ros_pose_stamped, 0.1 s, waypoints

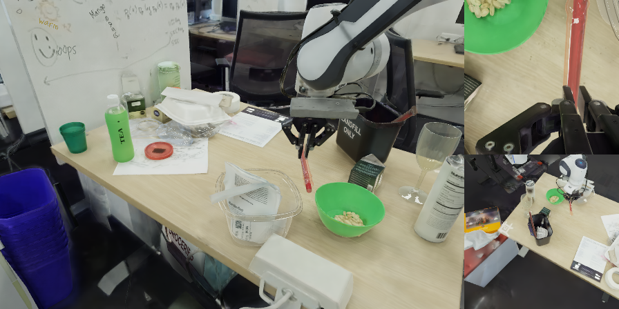R 658 -59 126, 0 0 -100, 70 72 0, 11. Camera 268 498 533, 65 -54 -54, -62 -78 2
pose: {position: {x: 0.6576, y: -0.0593, z: 0.1261}, orientation: {x: -0.375, y: -0.927, z: 0.000, w: 0.001}}
gripper: {position: 0.0112}

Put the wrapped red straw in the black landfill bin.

pose: {position: {x: 0.6609, y: -0.0615, z: 0.1509}, orientation: {x: -0.372, y: -0.928, z: 0.002, w: 0.000}}
